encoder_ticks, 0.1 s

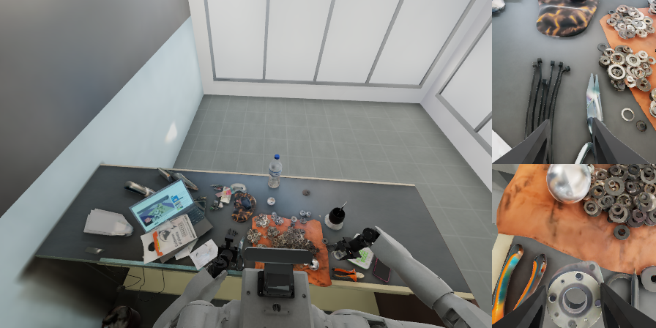R joints 19 -84 4 109 -19 6 71, 382 -388 79, -14 51 -85, 97 26 -1, 46. L joints -22 42 -17 -138 53 40 -39, 401 176 75, 76 -18 -62, -20 -98 3, 38. Camera -67 67 1247, 67 4 -74, 5 -100 -1
2262,1090,2092,3285,1836,2113,2851,46,1793,2522,1856,480,2654,2503,1609,38

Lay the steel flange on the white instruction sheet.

2192,1130,2126,3307,1854,2078,2880,1,1751,2604,1909,472,2668,2461,1666,39
